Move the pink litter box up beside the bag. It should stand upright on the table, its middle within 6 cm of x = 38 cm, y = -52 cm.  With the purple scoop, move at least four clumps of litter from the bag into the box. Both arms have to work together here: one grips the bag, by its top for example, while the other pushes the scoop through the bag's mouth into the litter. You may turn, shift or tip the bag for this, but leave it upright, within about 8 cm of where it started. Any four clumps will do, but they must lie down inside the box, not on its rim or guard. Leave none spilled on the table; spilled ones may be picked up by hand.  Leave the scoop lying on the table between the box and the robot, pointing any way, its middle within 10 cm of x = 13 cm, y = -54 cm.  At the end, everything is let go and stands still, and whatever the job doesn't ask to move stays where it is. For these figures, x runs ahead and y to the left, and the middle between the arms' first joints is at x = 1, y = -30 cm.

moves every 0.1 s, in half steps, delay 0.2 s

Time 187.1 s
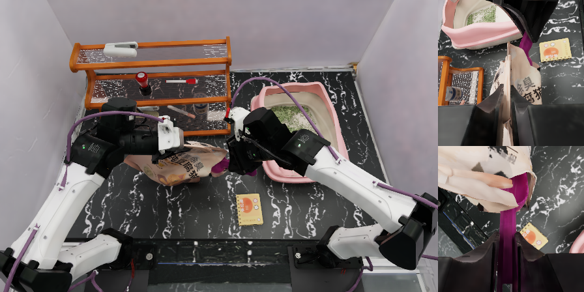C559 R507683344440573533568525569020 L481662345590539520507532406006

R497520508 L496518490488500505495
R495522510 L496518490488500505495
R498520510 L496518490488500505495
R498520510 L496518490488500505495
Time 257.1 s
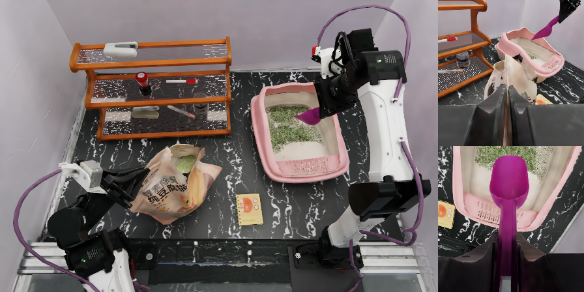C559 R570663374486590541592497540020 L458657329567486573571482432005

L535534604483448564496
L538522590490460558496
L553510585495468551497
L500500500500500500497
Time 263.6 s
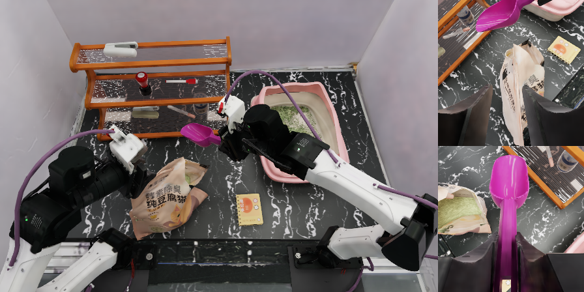C559 R500672355431552551560502580020 L458659331561542567571509430041

R496488501
R499494501
R500496500
hold
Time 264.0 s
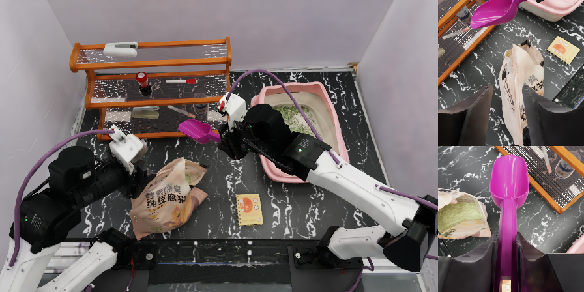C559 R499670355430549552560501580020 L459659330561542567570509430041

hold
hold
hold
hold
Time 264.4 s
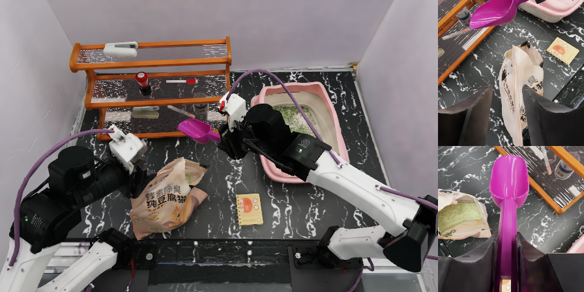C559 R499670355430548552560501580020 L459659331562542567571508430041

hold
R529500493497492494490 L497514500491494505500
R559502487495484488490 L496528501485490511500
R585506477491476481490 L494540503479486516500
R570510479492478483490 L491538505481484517500
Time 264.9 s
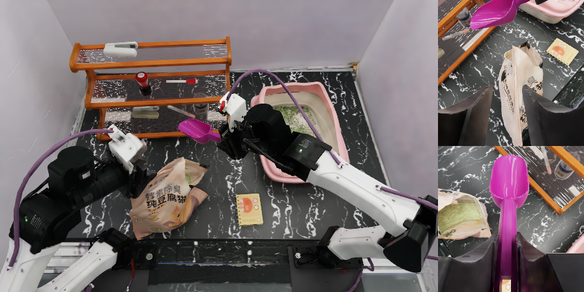C559 R500669355429548552560501580020 L459658330562541567571508430041

R566514472491474484490 L491542505479484519500
R567512469489472485490 L493540501479488519500
R581510470489472485490 L496540498479490519500
R592502470491474487490 L496542498484492518500
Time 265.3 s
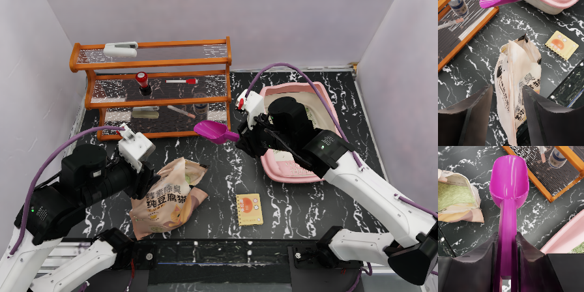C559 R512668355430553547556500583020 L461663330558549564572505431041

R588498460492470488490 L496544498488494514500
R580500454491470490490 L493542498491494511500
R580500457490474492490 L490546498492496510500
R580500463493480495490 L492538500497496508500
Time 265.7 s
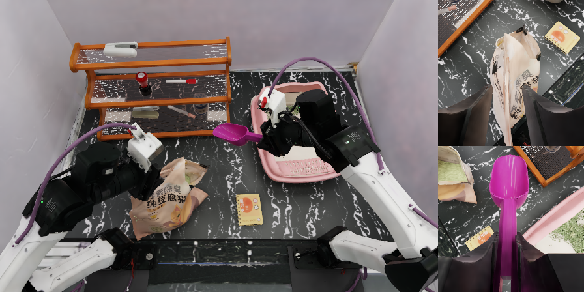C559 R527667354430557543552498586020 L462667330555557561572504431041

R575496467493484498490 L492530500498498507500
R545500470493484501490 L494518503500498506460
R514502468493482501490 L496510504501498504460
R493508471491482502490 L496506504501498504473
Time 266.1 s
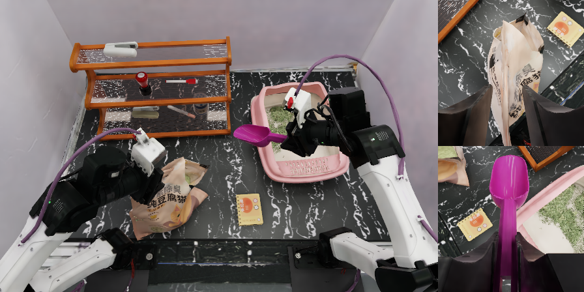C559 R541665353432559543551496586020 L461673329553560560572504431034

R488506475491484502490 L494508503503498506493
R490504480493488504490 L494508503503498506493
R490504483493488504490 L494508503503500506493
R492504485493490504490 L503482516511500498493
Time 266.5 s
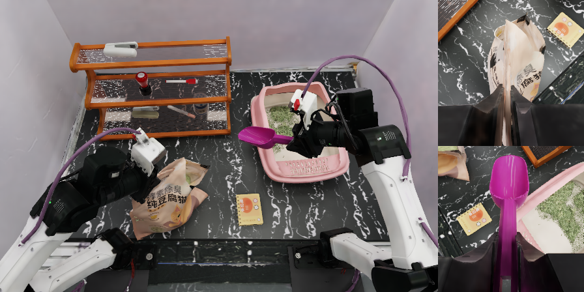C559 R543665351431560541549496587020 L461673329553560560573503432008

R493502490494494503490 L511456527522500491493
R496502496 L518432532529500484493
R497504500 L522410536536500478493
R500504503 L524400538538504479493
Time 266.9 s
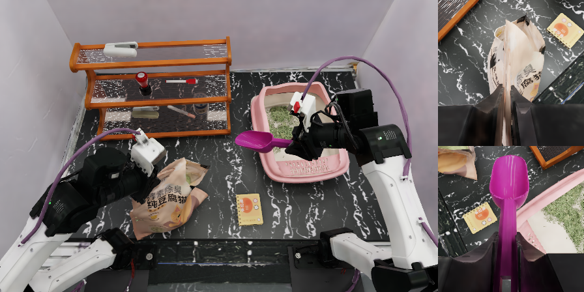C559 R542665349428560536544499590020 L461673329553559560573503432008

R501502504 L525390539539506478493
L531386543541512479493
L533382545542518481493
L537382556545526481493
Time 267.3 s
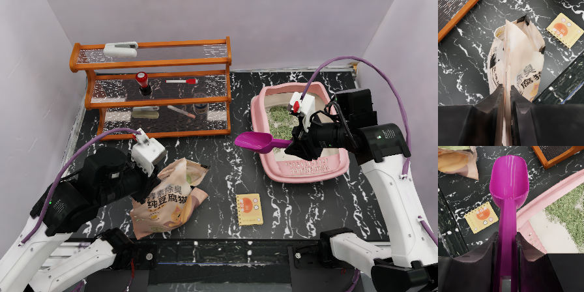C559 R542666349428560535544500590020 L462673329554559559572503431008

L541380563545532481493
L543384569546538482493
L549386572546542482493
L549392572549544483493
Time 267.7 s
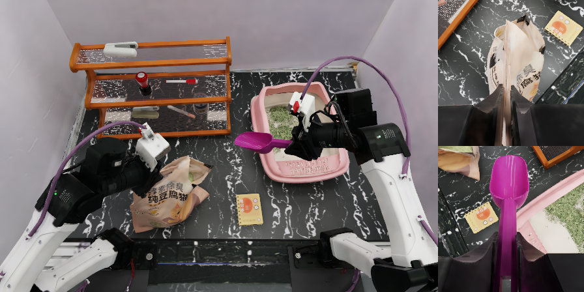C559 R542666349428560535544500590020 L463672333557561554567504425008

L549396569548544481493
L548404565546542482493
L544412560543540482493
L539412551542532484493
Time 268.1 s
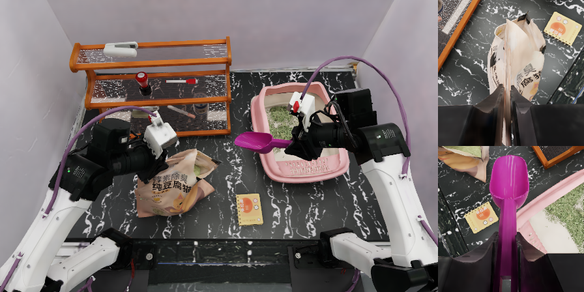C559 R542666349428560535544500590020 L467672340564562546555505417008

L533414548542526484493
L526420541540520485493
L521426538540514485493
L515438532535510487493
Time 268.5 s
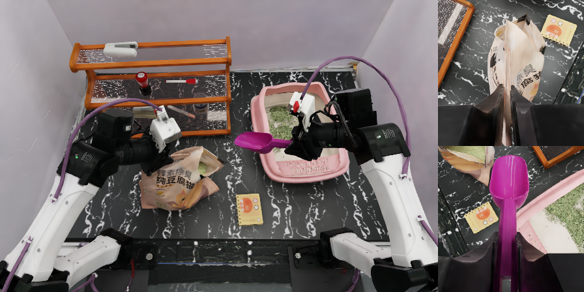C559 R542666349428560535544500590020 L469673344569560539547504412008

L513450529529508490493
L509464524523508493493
L505478520516506497493
L501490516511504501493
L497502511507504502493
L495510510504504504493
L493516507500504506493
L494516505500504506534
L494514505501504504534
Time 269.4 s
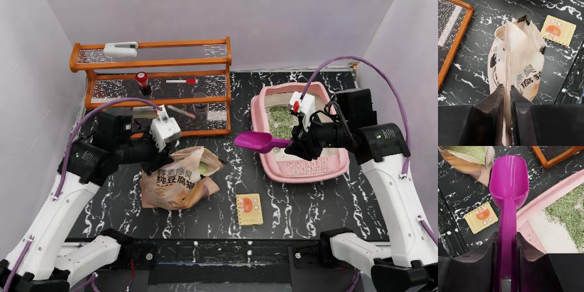C559 R541666349428560535544500590020 L469673344570560539546504411008

L496512504500504503529
L497506500
hold
hold
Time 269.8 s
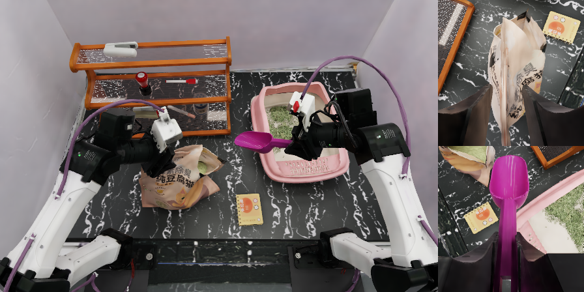C559 R542666349428560535544500590020 L469674345569561539545506411040

hold
L489496491504502486500
L484492482508506473500
L484490482510506472500
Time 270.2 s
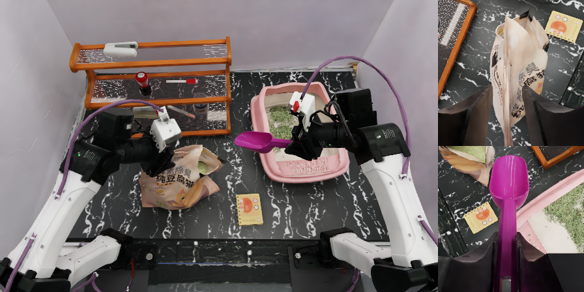C559 R542666349428560535544500590020 L468675345569561539545507411040

L492480480517510465500
L502478482520514460500
L505476487524514452500
L510466491528516448500
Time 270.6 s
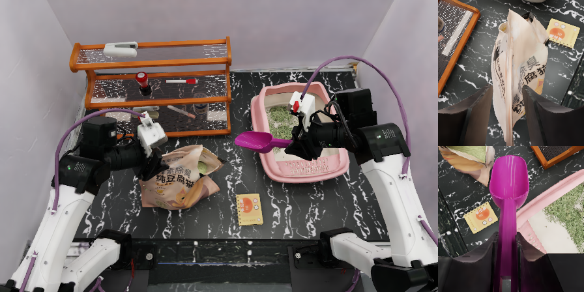C559 R542666349428560536544500590020 L464675344576548544547505412040

L516464491531516448500
L515466489527514449500
L510472488525512450500
L508474490522512450500
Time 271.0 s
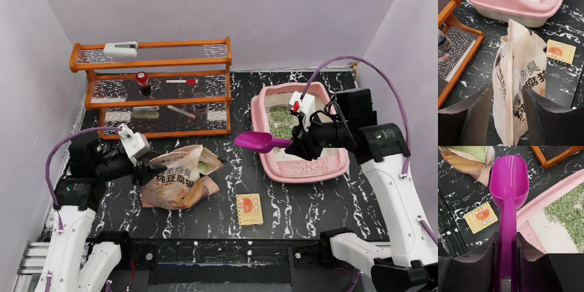C559 R542666349428560536544500590020 L463675343584526547547507412040

L508472490517510465500
L509464492512510478500
L509454492510508491500
L506470495505504493500
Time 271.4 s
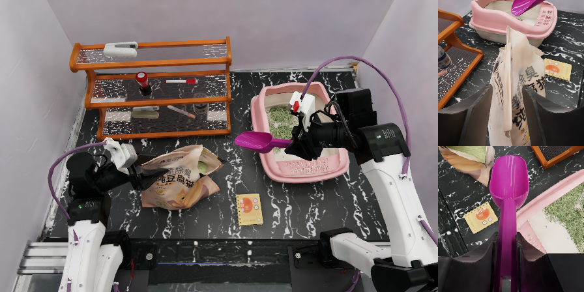C559 R542666349428560536544500590020 L463676342588505546546505411040

L502484496
L501490499
L501494499
hold
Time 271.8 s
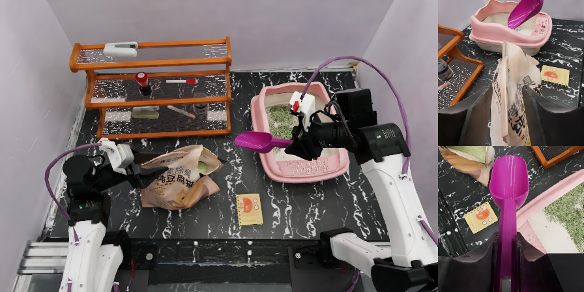C559 R542666349428560536544500590020 L463672342590500544543508410040

hold
hold
hold
hold
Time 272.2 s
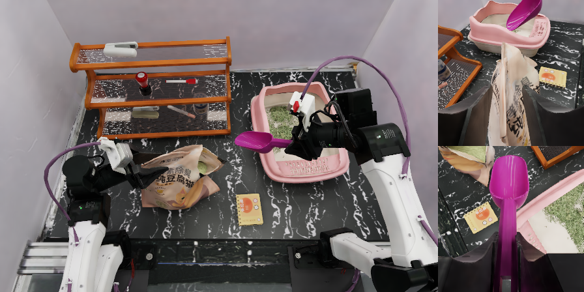C559 R542666349428560536544500590020 L464671341590500544543506410040

L496504501501498501500
L491508502501494501500
L490510504501492501500
L488514505500490503500
L490518507499492501460
L491520508496494501460
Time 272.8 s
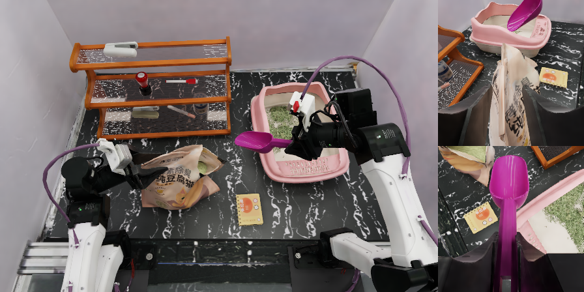C559 R542666349428560536544500590020 L463671341590499544544508411040

L491518508496494501473
L496520504497498503494
L497518503499498501494
L497518503499500501494
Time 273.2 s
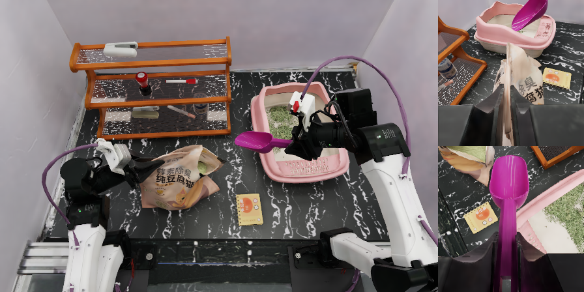C559 R542666349428560536544500590020 L462671342588499548547507412007

L497502503507500505494
L497484503517500506494
L497468506524498508494
L495452507531496510494
L508432506533498516494
L522414507536498522494
L535396506536508527494
